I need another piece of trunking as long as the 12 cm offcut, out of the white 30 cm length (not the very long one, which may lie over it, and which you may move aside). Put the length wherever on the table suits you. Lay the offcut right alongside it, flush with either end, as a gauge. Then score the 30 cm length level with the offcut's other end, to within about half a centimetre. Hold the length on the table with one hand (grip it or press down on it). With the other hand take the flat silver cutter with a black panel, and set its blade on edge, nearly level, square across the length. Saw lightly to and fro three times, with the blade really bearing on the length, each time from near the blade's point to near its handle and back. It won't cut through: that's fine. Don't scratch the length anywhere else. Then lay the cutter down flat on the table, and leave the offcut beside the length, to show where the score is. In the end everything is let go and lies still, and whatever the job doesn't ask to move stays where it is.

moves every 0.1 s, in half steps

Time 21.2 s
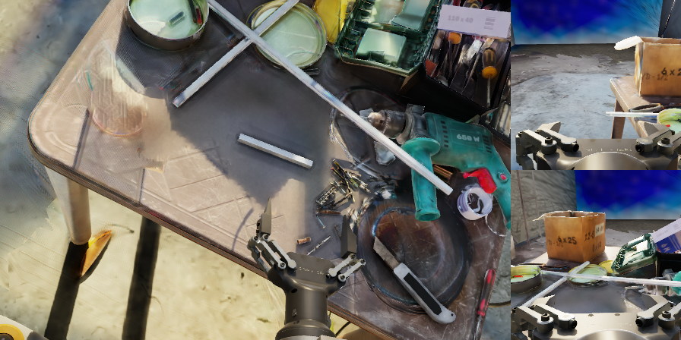C565 R566682311513526596599502486103e496663172 L457685393552529580584498446103e377677252

R518506493496492498491 L528506487498508504489
R537512484489486496491 L554510474497518508489
R541510486490492495493 L548506480498516507491e462494538
R534508487492490497489 L545506482498514507486e458492546
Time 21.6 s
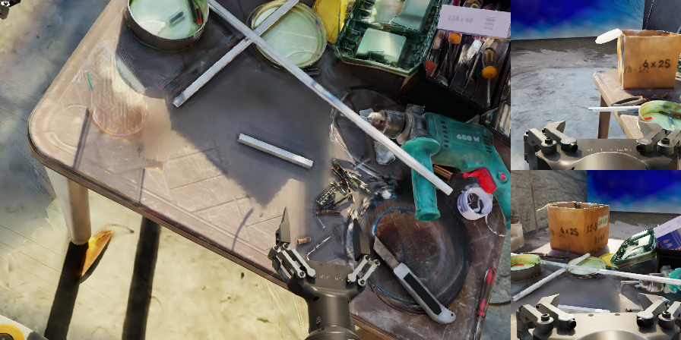C565 R571683309508530595600499492095e504662171 L464686390558532575579500439093e373676256

R534510487490486498491e566480491 L557512475498520510488
R548510482488488495493 L568512468496522511492
R529510488492492497500 L540510482498512507500
R531508490493492498491 L542506482498514507489e489496539
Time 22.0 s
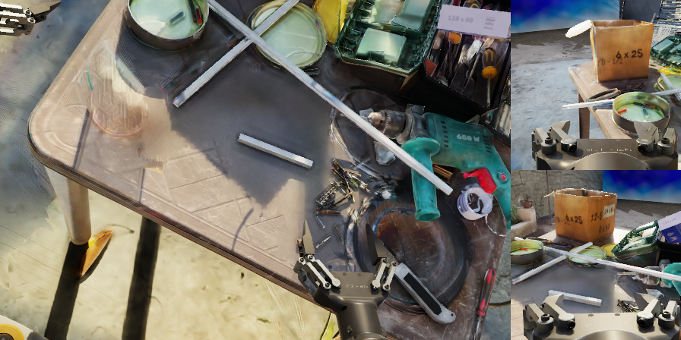C565 R578686306499537593600497502085e517658170 L476689384565538566570504429080e370676265

R534510487492488497491 L556514476496520511489e486494554
R547510484489486494494 L566510472496522511492
R531508490493492498500 L542510482498514507500
R532506491493492498491 L541510483498512507488
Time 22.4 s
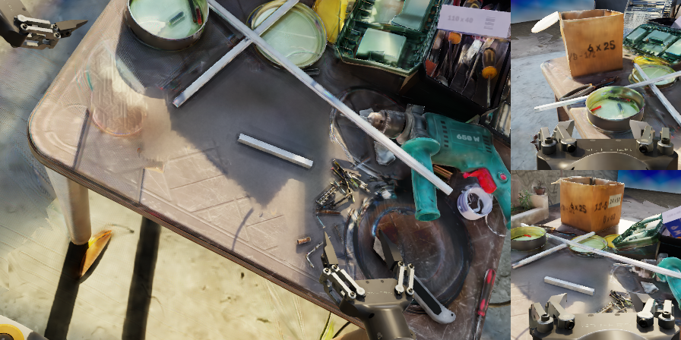C565 R584687304494542590599495509078e526654170 L486690380569543558562506422071e369675273

R532510485492488497491 L554514474498518510488
R547510484489486494493 L569512470498522510491e506492566
R531510490493492498500 L539510485498514507500e499490551
R531508490493492498490 L538510486498512507488
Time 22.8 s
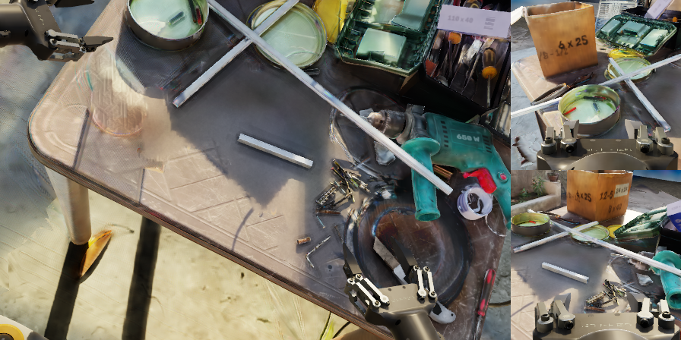C565 R590690301486549586598494519068e537649172 L497693374573548548550509414058e370674285

R531512487490488498491 L553514476495518510489
R545508485489486494494 L569512470496522511492
R529508491493492495500 L535510491501512510500
R531510490492492497490 L538512486499514508488
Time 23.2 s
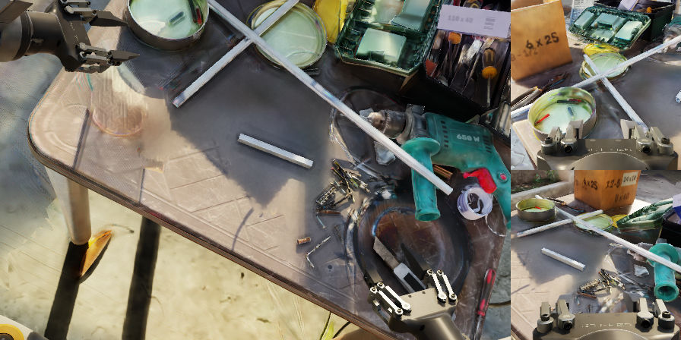C565 R596691298481554582596493527060e546645175 L508695369575554537539509408047e370667303

R532514485490486498490 L553516476496518511489
R548510482489486496493 L564512476498520513492e526442610
R532510488493492498500 L538508491501512507500
R531508490492492497494 L536510490501512507492
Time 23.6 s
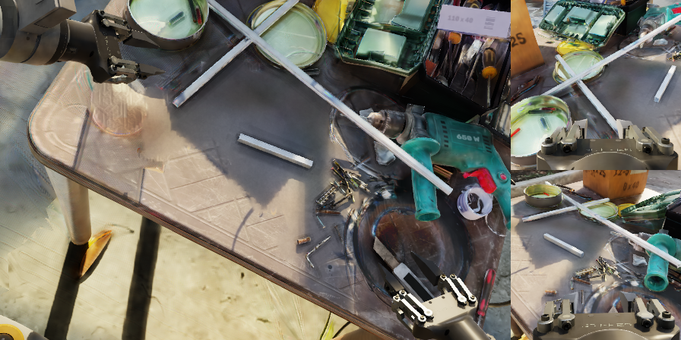C565 R603694295475560576593494536051e554639179 L518697364576559527528509404037e374659319

R532512485489488496495 L551516477496518511493e542456570
R547510484489486494500 L567510474496522511495e556446581
R531508490495492497500e536462517 L539506493501512507500
R532510488493494498500e537458518 L538512489499512508500
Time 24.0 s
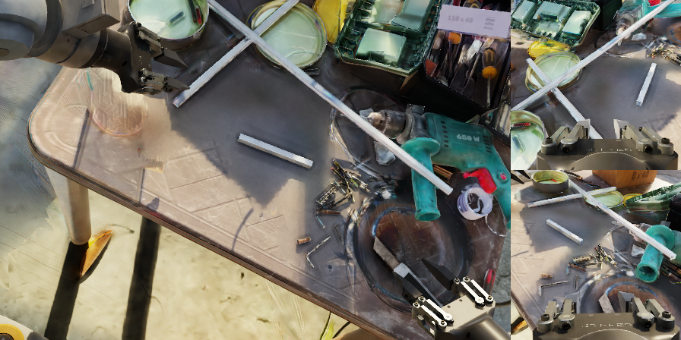C565 R609695293470565570590494544047e562634184 L528699359575564517515508402031e383652330

R536516480489488496500 L553516476496518511500e559460547
R545512482488486495500 L567510474498522510500
R532506491492492497500 L539508493500512506500
R532504491495492497500e527474532 L538512491498512507500
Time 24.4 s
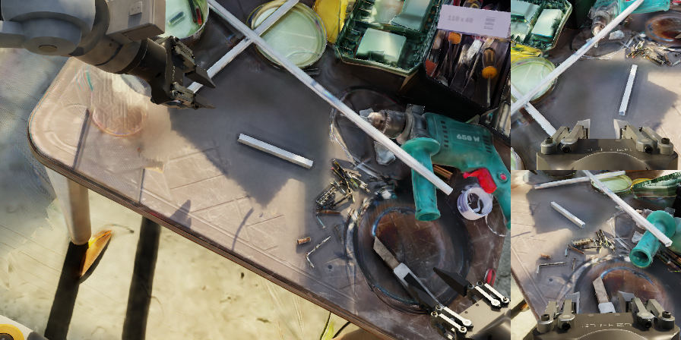C565 R615698290466570563586495552047e568629192 L539701354572569506502507400031e395645337

R534512484492488497500e531476545 L551516480496518511500e569446541
R548510480488488495500 L566512475498520513500e587432543
R532506491492494497500 L536508498502512509500
R529510496495494497500 L536514496499512508500
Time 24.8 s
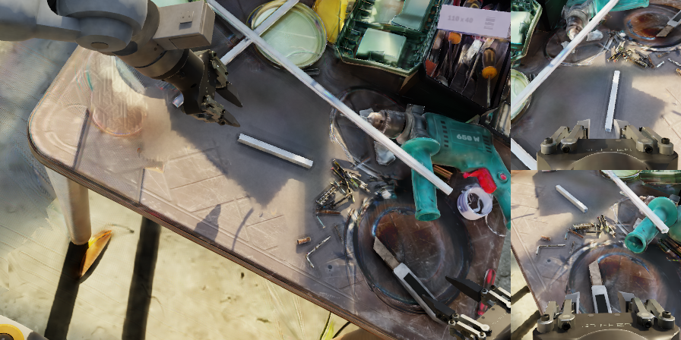C565 R621699288464574556582496557047e572627200 L548702349568573497491505401031e407637343

R528520489492488497500e520492560 L541522489497514508500
R529516496493490498500e522482563 L549516487498514507500e574452513
R528512492493494498500 L533520498499510508500e562450510
R517508496 L519510507502506506500
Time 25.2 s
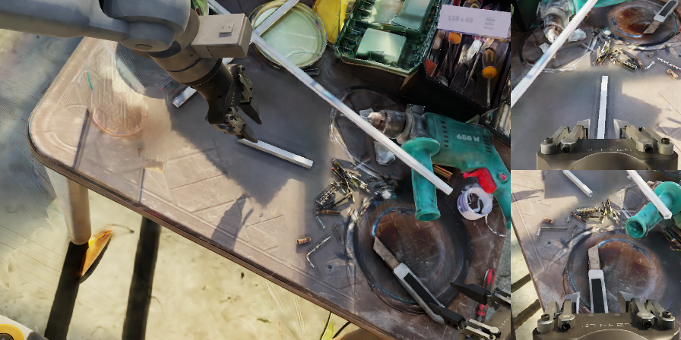C565 R626703286461578549577498564047e576625210 L557706345564576489480502402031e420629344

R509512498497496500500 L514512504500504503500
R503514500496494498500 L511518501498506504500
R503514500496494498500 L513516500500506503500e533472501
R503512500496496498500 L512510505500504503500e528470502
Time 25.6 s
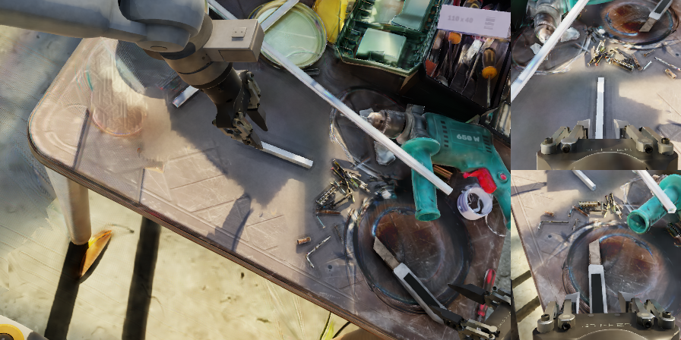C565 R627706285460580546575499567047e577622216 L560709344561578485476500403031e427626344

R503512500 L508512509
R501510502497496500500 L510510502500502503500
R501510502 L507512499500504503500
R504508499497496497500 L510508499
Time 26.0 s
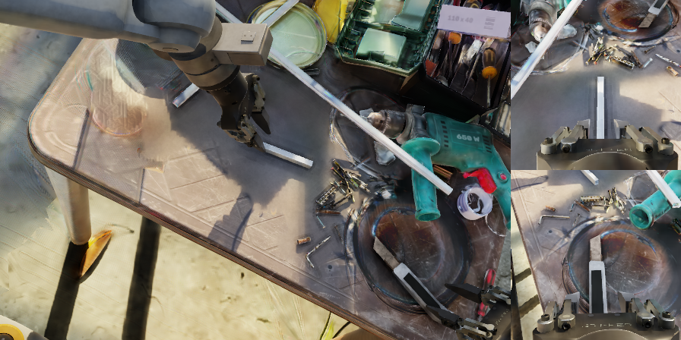C565 R627708285459581543573500568047e578621219 L562711343559579484474500404031e431624343

R502504499 L505504506e516486500
L501502504e510486502
L499500508
hold
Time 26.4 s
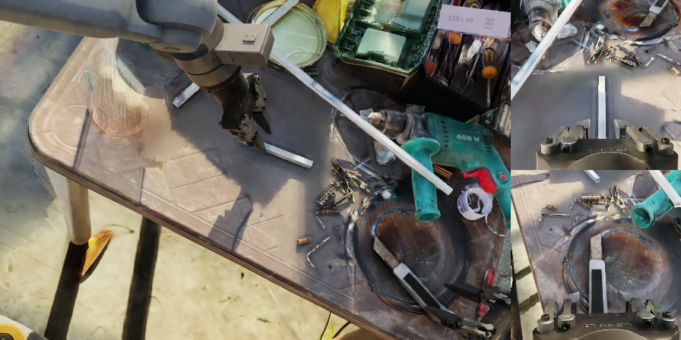C565 R627708286460581543572500569047e578621220 L562712344559579484473500404031e432623343

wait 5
L502506499500502500495
L503512497500502500495
L500512497
L499514496
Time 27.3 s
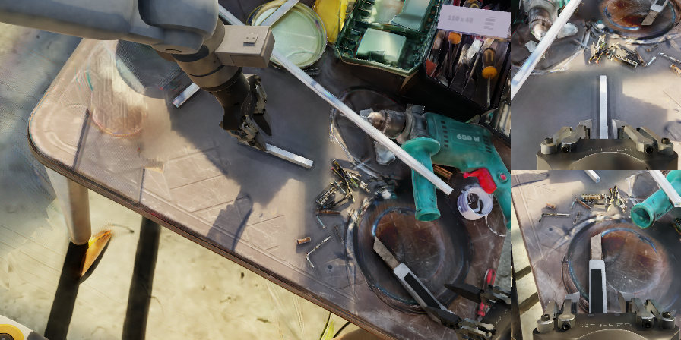C565 R627708286460581543572500569047e578621220 L563713344559579484473500404027e433623342

L500516494
L500514494
L499514498e509496498
L497514500e509498498
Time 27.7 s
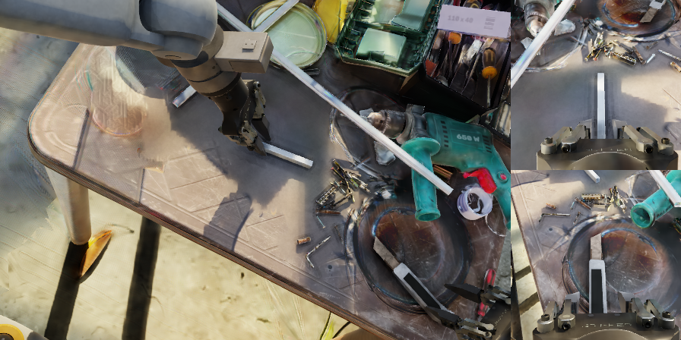C565 R627708286460581543572500569047e578621220 L563716343559579483473500404027e434624342

L497512503
L498512501
L500516500
L499514498
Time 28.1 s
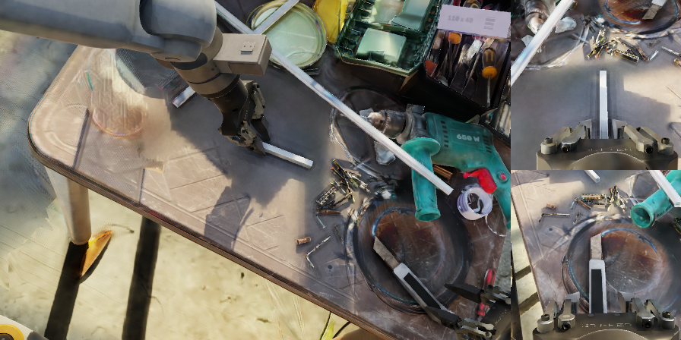C565 R627708286460581543572500569047e578621220 L563717344560578483473501404027e435624341

L496518498
L500500500
L500500500500500500500
hold
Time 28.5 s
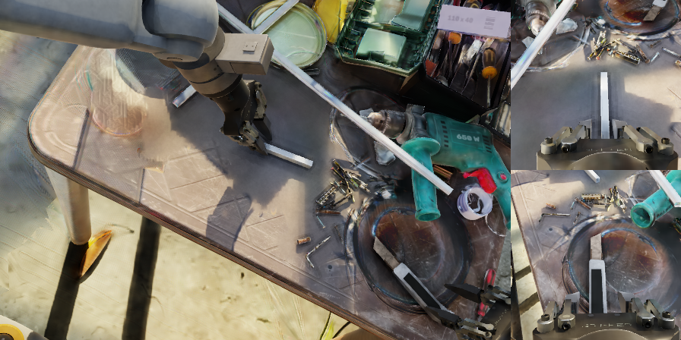C565 R627708286460581543572500569047e578621220 L564717344560578483473501404027e436624341

hold
hold
hold
R488510513500502500500 L498502494498502501494
R475520527 L497500490498502504494
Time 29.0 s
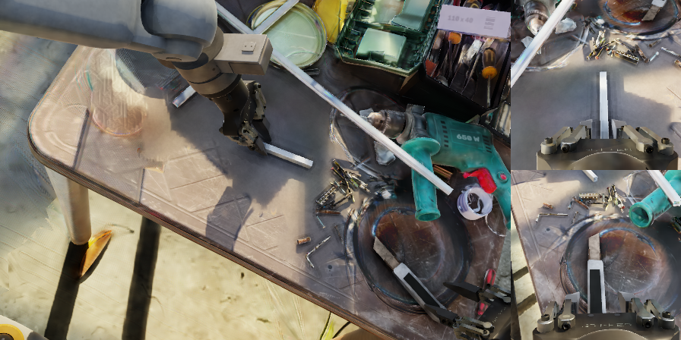C565 R626710287461581543573499568047e578621218 L564717343560578483472500404023e435624341

R463526534500502503495 L496500493500502503476
R463526540501502502495 L497500497500500500479
R471524530 L499500498500500500488
R474520522 L502500499500500500492
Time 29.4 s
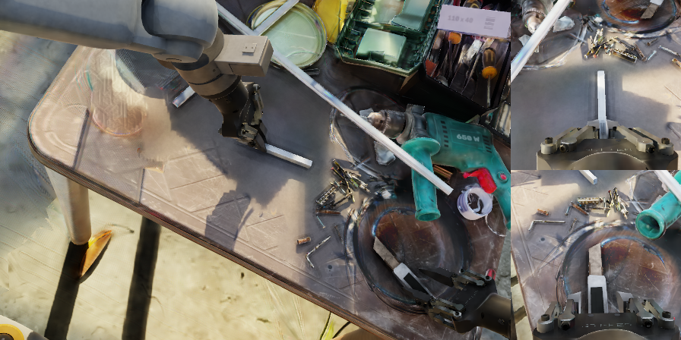C565 R621714293461581544574499567043e577623216 L563717343559579483472500404009e435624341

R488516510 L493474492500502500492
R492514507e503494510 L487450488500504500492
R498508501e505490509 L471452472
L457472456499506498492
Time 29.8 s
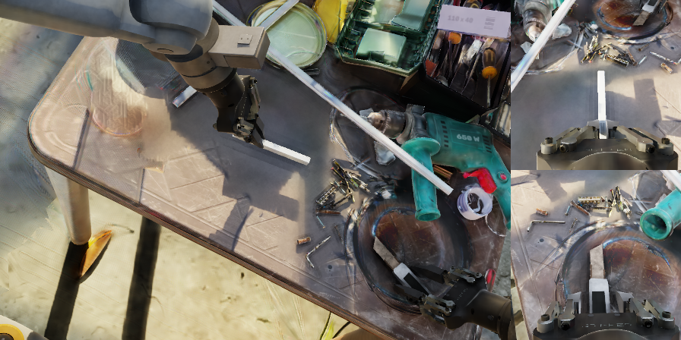C565 R619717294460581543574500567043e578623217 L558711340559579482471500404009e429621345

L452486447497510500492
R501498502500500500460 L453490451500508500492
R501498502500500500460 L447494451500508500492
R500498503500500500469 L449498449500508500492e458482515
